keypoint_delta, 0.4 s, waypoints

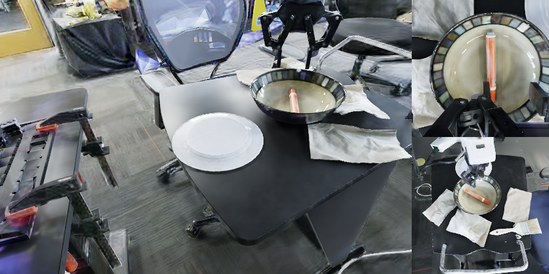R 162 227 508, 0 100 -2, -97 0 26, 51. Camera 350, -4 63 78, 100 7 0

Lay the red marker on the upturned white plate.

R519504507497499507505499501
